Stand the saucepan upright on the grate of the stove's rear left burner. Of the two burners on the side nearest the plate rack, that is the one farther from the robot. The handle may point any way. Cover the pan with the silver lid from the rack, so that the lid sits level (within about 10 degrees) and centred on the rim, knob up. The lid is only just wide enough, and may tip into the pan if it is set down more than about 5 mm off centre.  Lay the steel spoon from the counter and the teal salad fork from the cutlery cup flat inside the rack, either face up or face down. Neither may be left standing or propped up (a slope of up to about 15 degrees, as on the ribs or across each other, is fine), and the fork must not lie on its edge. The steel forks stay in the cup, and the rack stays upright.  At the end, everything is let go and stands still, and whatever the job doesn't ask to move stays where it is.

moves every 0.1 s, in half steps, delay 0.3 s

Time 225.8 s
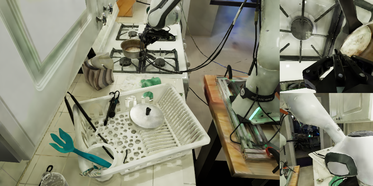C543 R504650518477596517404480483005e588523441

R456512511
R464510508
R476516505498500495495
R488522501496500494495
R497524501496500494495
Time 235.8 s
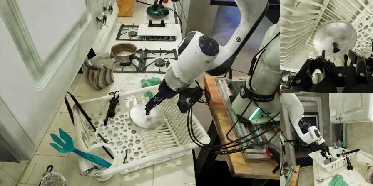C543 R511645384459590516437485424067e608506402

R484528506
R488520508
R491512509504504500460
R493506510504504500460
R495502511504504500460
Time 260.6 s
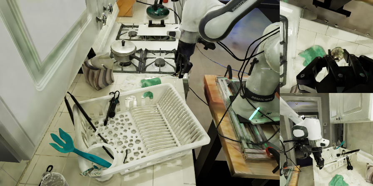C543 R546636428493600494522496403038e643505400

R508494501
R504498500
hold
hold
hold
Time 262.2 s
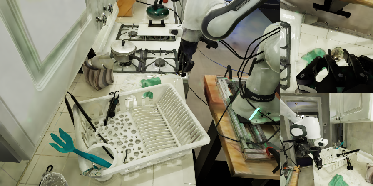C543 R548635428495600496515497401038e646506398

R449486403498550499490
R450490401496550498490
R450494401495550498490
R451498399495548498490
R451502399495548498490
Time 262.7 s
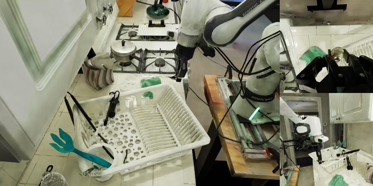C543 R541632414494600500486499401038e644506395

R452504397495548498490
R452506397493548497490
R449510398493546497490
R447512402493546497490
R447514404495546498490
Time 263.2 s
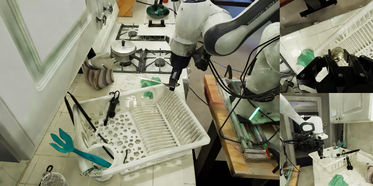C543 R533631398494600502457500410038e638505393

R446516406495544498490
R447518408496544498490
R444518409496542498490
R444520409496542498490
R443520407495542498490
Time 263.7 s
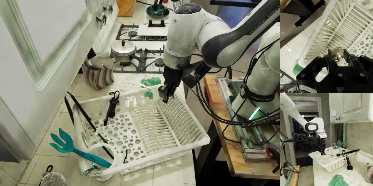C543 R526632381496600503433499426038e628505393

R444520405494542499490
R446520406494540499490
R448526407493540497490
R452532406493538497490
R460550419491532496490
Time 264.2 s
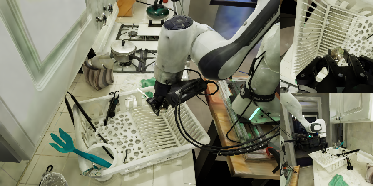C543 R518635367496600505416500446038e614505396

R468564429492526494490
R481574444492518494490
R486574457491510496490
R489566465493506497490
R491554472492504499490
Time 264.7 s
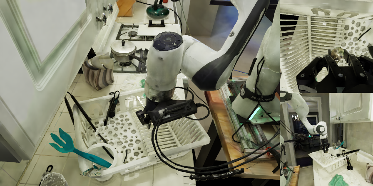C543 R512643357497600506407500462038e598509402

R493542473494502499490
R494534475493502501490
R494528475
R495524476
R495516476
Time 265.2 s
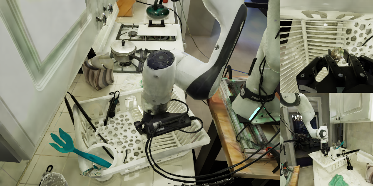C543 R511653355499600505406501465038e587514406

R495514478
R495516478
R495518478
R495516478
R495510478
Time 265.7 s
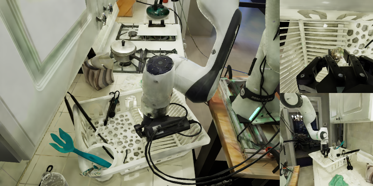C543 R511656355499600504406501465038e584516406

R495506478
R495502478
R496502479
R496502479
R497502483
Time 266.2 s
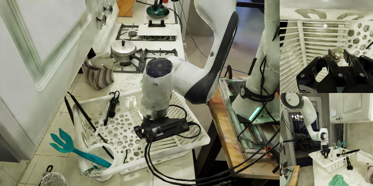C543 R511658355499600504406501465038e583517406

R499502488
R498500495
hold
hold
hold
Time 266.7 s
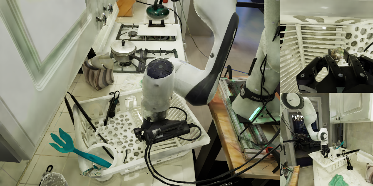C543 R510658352498600502406499465038e582517406

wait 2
R502502501
R502506501
R502508501
R502510501
R502508501502500501524
R500506500502498501524
R500504500502498501524
R500502500500500500519
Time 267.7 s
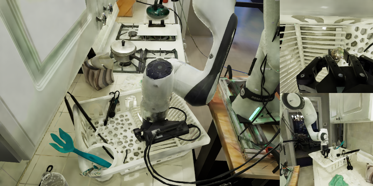C543 R510659352499600502406499465038e582517406

R499502502500500500510
hold
hold
hold
hold
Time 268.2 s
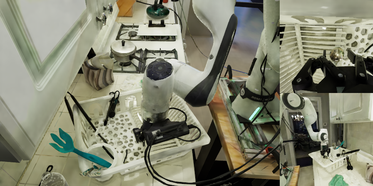C543 R510659352498600502406499465062e582517406

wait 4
R500476500
R500452500
R502418501503492503500
R506388505506484505500
R498382504516472509500
R490388502520462513500
R477410492521456516476
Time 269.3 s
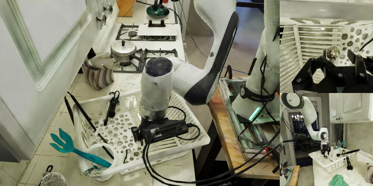C543 R508653350496600501407496464062e585516405

R466430487521454516476
R453446483522454514478
R444456477522452514487
R436462471522452514500
R431468467522452514500
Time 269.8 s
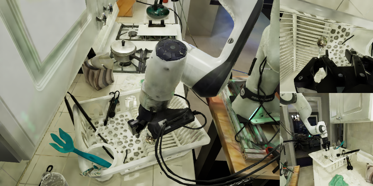C543 R501636347481598508419490442042e593511402

R428472466522452514500
R426474465523452512500
R424474464523454512500
R424474464522454514500
R422472463522454514500
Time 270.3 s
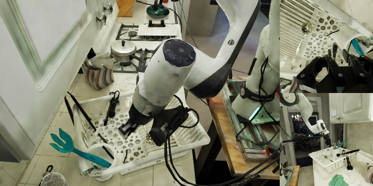C543 R488629341465593512441488420038e590513401

R422472463522454514500
R420476462522454514500
R420480462519456515500
R441488471516466509500
R447504476512472508500
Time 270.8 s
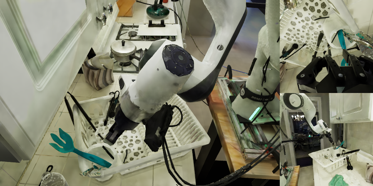C543 R474623334451586511466493406038e583517400

R451512482511478505500
R455514484509480504500
R458514486507482503500
R465514489505486502500
R473512492504490502500
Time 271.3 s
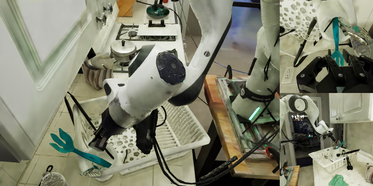C543 R464624331444582509481498402038e577521399

R479512493504492500500
R483510494504494500500
R483510494504494500500
R482510496504494500500
R486506498504494500500
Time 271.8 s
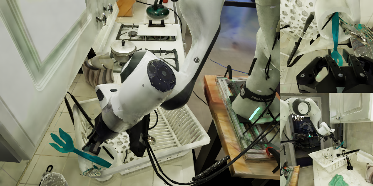C543 R459627330443582507485498401038e573525399

R490502498504494500500
R493496497504494500500
R495494496504494500500
R495492496504494502500
R496494498
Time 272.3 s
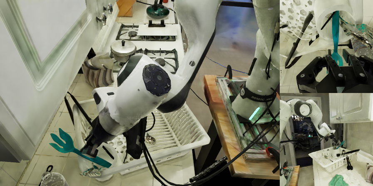C543 R458629330443582507485499401038e571527398

hold
hold
hold
hold
hold
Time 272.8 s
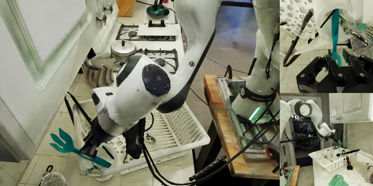C543 R457629329442581507488500401038e571527398

hold
R490516502
R477532503
R466546502
R457556498
R459552495
R465544491
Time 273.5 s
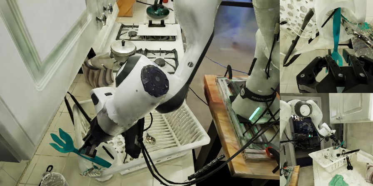C543 R455631330442581508488501401038e569528397

R474530490
R482518492
R486510492
R490506493
R491506496
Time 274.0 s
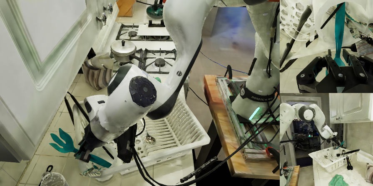C543 R450638330442581508488501401038e565534397

R493506497
R495506498499502502462
R495506498499502502462
R495506498497502501464
R496506498497502501473
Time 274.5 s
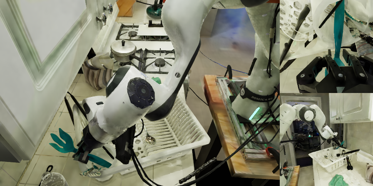C543 R450638330442581507488501401036e564535396

R496506498497502501480
R496506498497502501480
R498504499498502499480
R498504499
R501504498
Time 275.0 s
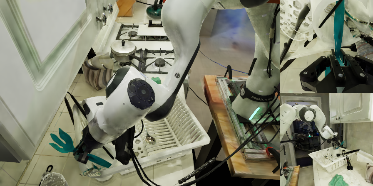C543 R449638330442581507488501401020e564535396

R501504498
R503504499
R498488499501500503490
R492472499501500507490
R488454501501500512490
R484436502502500516490
R489416504503500523490
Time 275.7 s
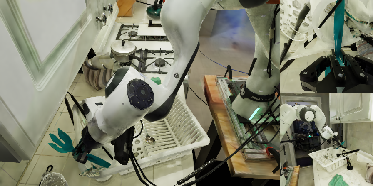C543 R449638330441581507488500401020e564535396

R497398507505500528490
R504384511506502531490
R514376513508502532490
R521388516507502527490
R525402522508502526490
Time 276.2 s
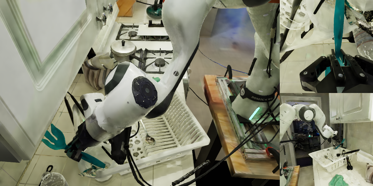C543 R444628328432573507488498401020e566533395

R526432525508502517490
R525456527507504510490
R524470526506504505490
R520476524505502504490
R521478522505502504490
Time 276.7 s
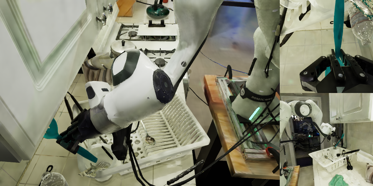C543 R444615327423563507489497401020e571527394

R519478522505502504490
R519478517505502504490
R515480511
R510486507
R505494504
